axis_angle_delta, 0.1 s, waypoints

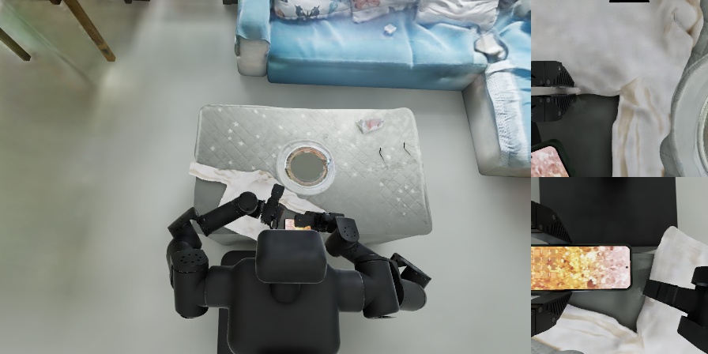R 234 -139 44, 0 25 -97, 100 -2 0, 67. L 279 14 22, 3 1 -100, -36 -93 -1, 9. Camera 45 49 1335, 31 0 -95, 1 -100 1

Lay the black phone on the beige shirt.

right position: -0.2 1.2 0.0; rotation: 1.00 0.02 0.08 0.3; gripper: 2.6
left position: -0.4 -0.8 0.0; rotation: -0.15 -0.10 0.98 1.3; gripper: 0.0
